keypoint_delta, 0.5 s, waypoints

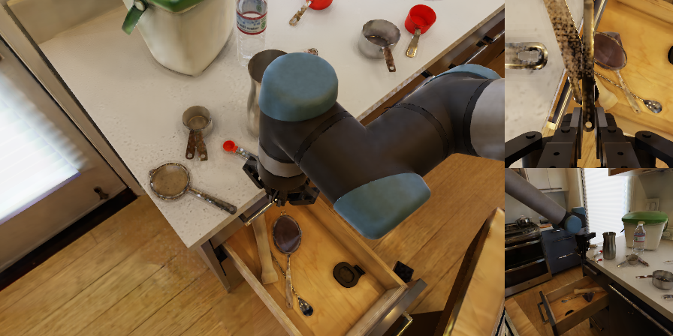R 45 533 217, 0 100 -1, 88 0 -48, 9. Camera 552, 0 89 46, 100 0 0

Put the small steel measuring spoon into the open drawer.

R511472487507499495492499505
